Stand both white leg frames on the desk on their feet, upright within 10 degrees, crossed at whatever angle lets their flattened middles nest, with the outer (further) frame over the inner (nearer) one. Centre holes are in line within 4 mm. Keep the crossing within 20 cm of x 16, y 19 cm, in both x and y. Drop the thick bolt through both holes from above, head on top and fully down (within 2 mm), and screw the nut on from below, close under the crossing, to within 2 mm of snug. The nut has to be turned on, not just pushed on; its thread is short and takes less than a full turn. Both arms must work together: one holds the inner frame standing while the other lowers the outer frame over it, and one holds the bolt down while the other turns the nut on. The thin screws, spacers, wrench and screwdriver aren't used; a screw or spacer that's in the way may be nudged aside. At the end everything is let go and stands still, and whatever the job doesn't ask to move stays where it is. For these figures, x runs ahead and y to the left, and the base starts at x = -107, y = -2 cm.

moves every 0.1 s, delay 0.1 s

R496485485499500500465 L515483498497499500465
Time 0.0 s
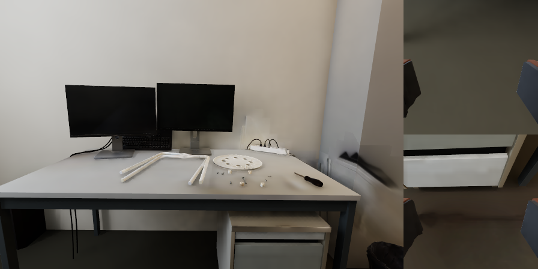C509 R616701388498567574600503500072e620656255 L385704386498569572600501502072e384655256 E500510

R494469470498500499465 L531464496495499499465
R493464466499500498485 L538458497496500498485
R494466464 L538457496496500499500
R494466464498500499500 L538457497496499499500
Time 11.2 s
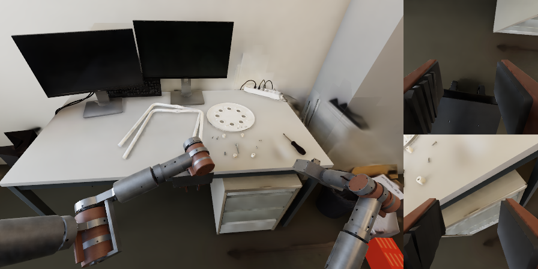C542 R608658375500571571590531469038e578645264 L496671360497599515599501516037e435617308 E500542

B518508495
B518508495
B519507495
B519507495
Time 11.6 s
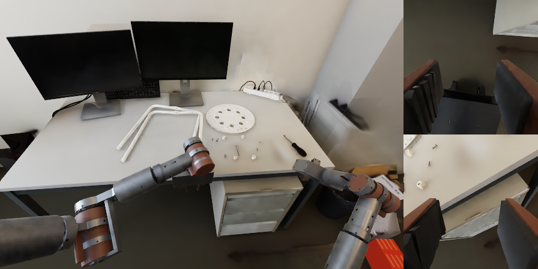C542 R607657375500571571590531469038e575643264 L494669360497599515599501516037e433616309 E500542

B519507495
B519507495
B518508495
B518508495
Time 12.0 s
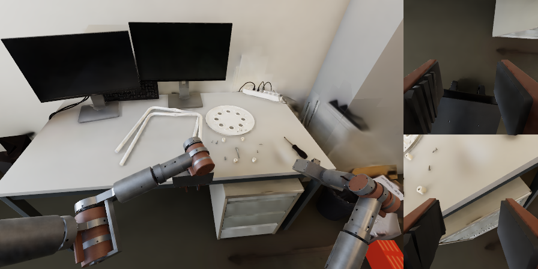C541 R608662371500571571589531468038e576648259 L495674357497599515599501515037e434620305 E500542

B518508495
B518507495
B518507495
B519507495
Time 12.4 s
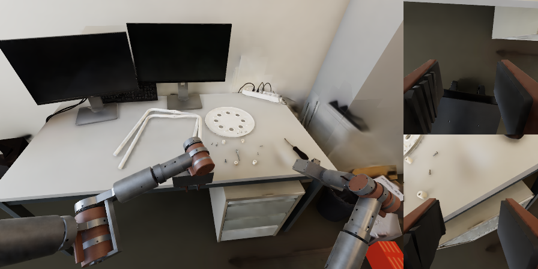C541 R608656376500571571590531469038e577643265 L495669361497599515599501516037e434615309 E500542

B519507495
B519508495
B518508495
B518508495
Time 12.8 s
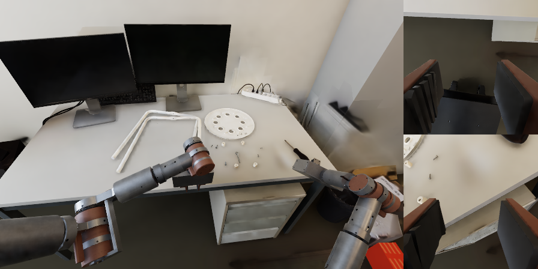C542 R608661375501571571589531468038e576647264 L495673361497599515599501515037e434619310 E500542

B518507495
B518507495
B518507495
B518507495
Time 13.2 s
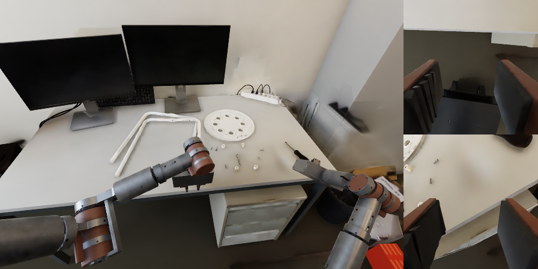C542 R608658374500571571590531469038e577645263 L495671359497599515599501516037e434617307 E500542

B518508495
B519508495
B519508495
B519507495
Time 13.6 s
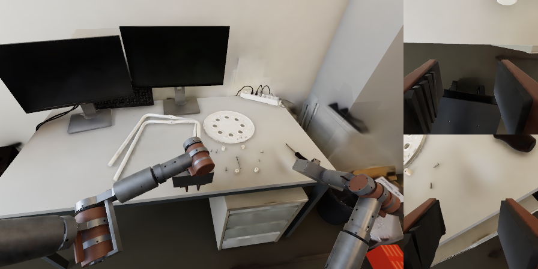C542 R610658379499571571590531469038e580644268 L497670364497599515599501516037e437616312 E500542

B519507495
B518507495
B518507495
B518508495
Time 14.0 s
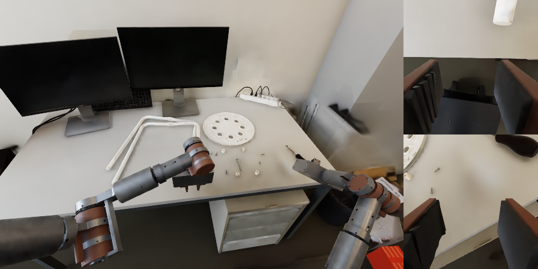C542 R605660376500571571590531469038e575646264 L492672360497599515599501516037e432618308 E500542

B518508495
B518508495
B518508495
B518507495
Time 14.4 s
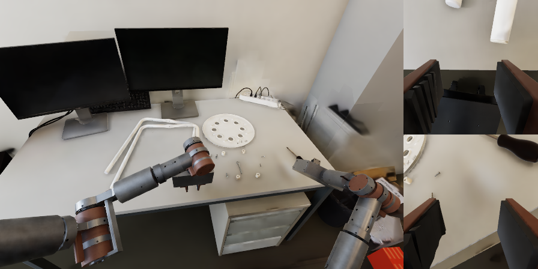C542 R606661374499571571590531470038e576647262 L493673358497599515599501517037e433619306 E500542

B518507495
B519507495
B519507495
B519508495
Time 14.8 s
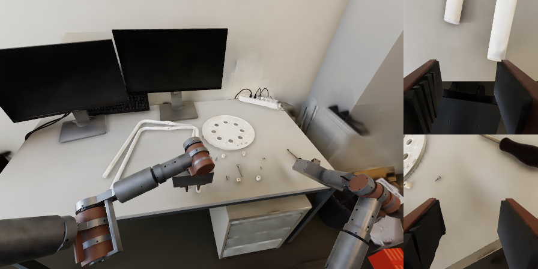C541 R607660377499571571590531470038e577646265 L494672361497599515599501516037e434618309 E500542

B518508495
B518508495
B518507495
B518507495
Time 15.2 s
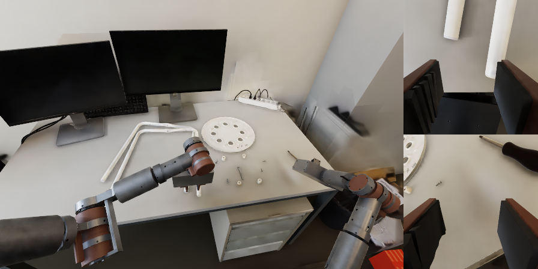C542 R608663376499571571590531470038e579650264 L496676360497599515599501517037e436622307 E500542

B518507495
B518508495
B518508495
B519508495
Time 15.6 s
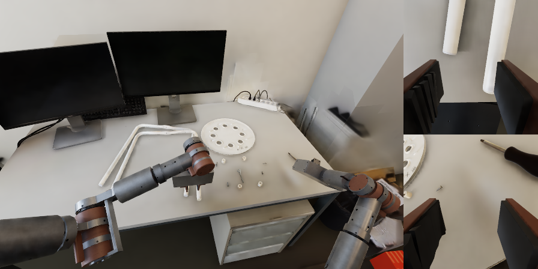C542 R604660374500571571589531468038e573647263 L491673360497599515599501515037e431619308 E500542

B519507495
B519507495
B518507495
B518508495
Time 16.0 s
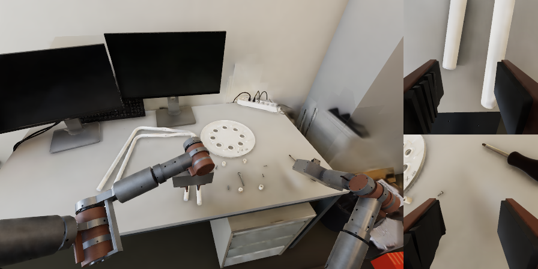C542 R601654376500571571590531469038e570641265 L488667361497599515599501515037e427613310 E500542

B518508495
B518508495
B518508495
B518507495
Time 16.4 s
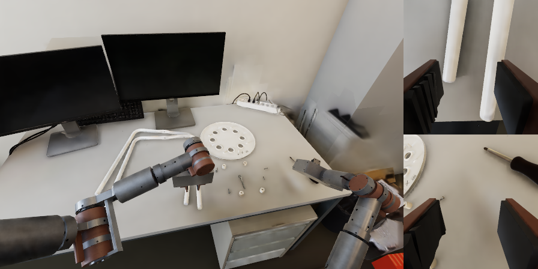C543 R610664374500571571590531468038e578651262 L497677359497599515599501515037e436623307 E500542

B518507495
B518507495
B518507495
B519508495
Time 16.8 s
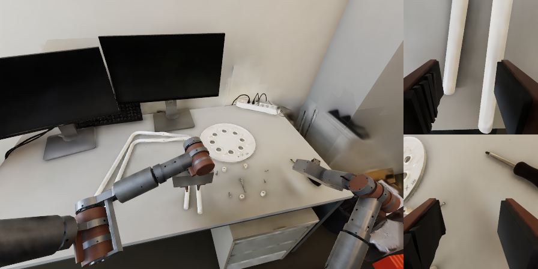C542 R599660375500571571589531468038e568647264 L486673361497599515599501515037e425619309 E500542

B519508495
B519508495
B518508495
B518507495
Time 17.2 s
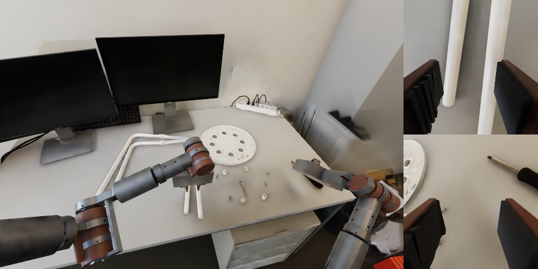C541 R604658375500571571590531469038e573645264 L491671361497599515599501516037e431617309 E500542

B518507495
B518507495
B518508495
B518508495
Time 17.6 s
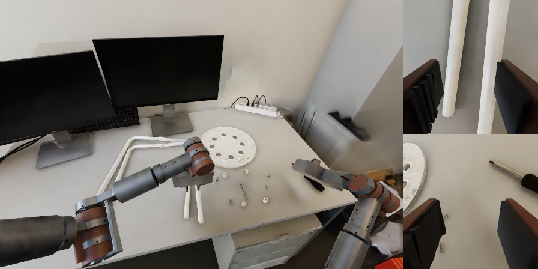C542 R605659373500571571590531469038e574645262 L492671359497599515599501515037e431618307 E500542

B518508495
B518507495
B518507495
B518507495
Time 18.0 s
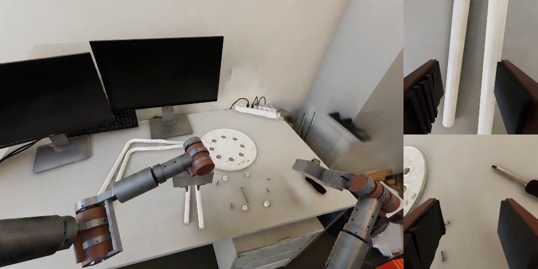C542 R605660375500571571590531469038e574647263 L492673360497599515599501516037e431619308 E500542

B518508495
B518508495
B519508495
B519508495
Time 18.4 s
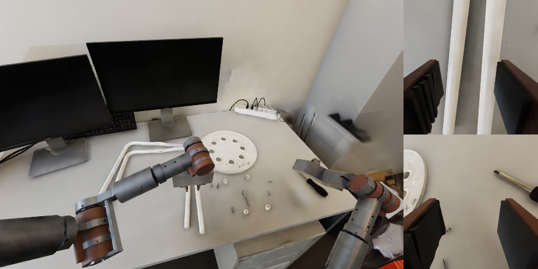C541 R604657375500571571590531468038e572644264 L491670361497599515599501515037e430616309 E500542

B519507495
B518507495
B518507495
B518508495
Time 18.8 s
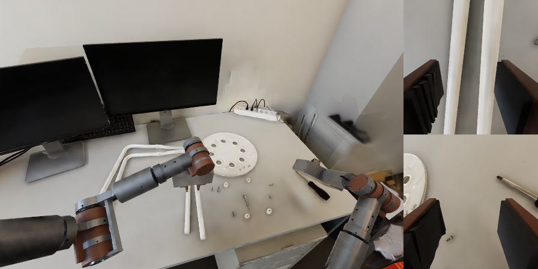C542 R605660375500571571590531469038e574646264 L492672360497599515599501516037e432618308 E500542

B518508495
B518508495
B513506496
B509504497
